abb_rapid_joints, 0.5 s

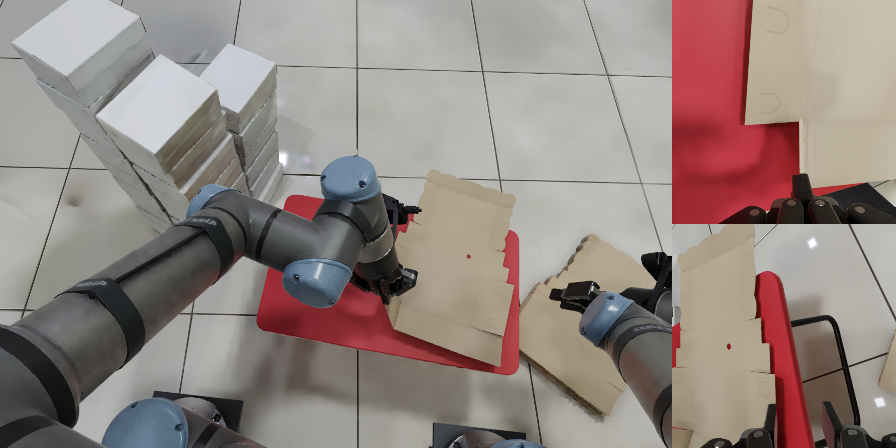R joints -120 -90 -144 -35 128 -10, 310 -389 74, 33 53 -78, -22 -76 -61, 35. L joints -107 -88 -132 -57 71 -8, 276 -66 82, -20 -28 -94, -11 -94 31, 2. Camera 25 16 886, 43 3 -90, 11 -99 2
T_ROB_R: MoveAbsJ [-119.7,-89.9,-143.6,-35.3,128.4,-10.5], vmax, fine, tool0;
T_ROB_R: g_MoveTo 35.4;
T_ROB_L: MoveAbsJ [-107.2,-87.8,-131.6,-57.1,70.8,-8.0], vmax, fine, tool0;
T_ROB_L: g_MoveTo 2.1;

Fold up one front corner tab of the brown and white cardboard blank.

T_ROB_R: g_MoveTo 34.9;
T_ROB_L: MoveAbsJ [-126.1,-106.2,-106.0,-66.6,86.5,-35.6], vmax, fine, tool0;
T_ROB_L: g_MoveTo 0.1;
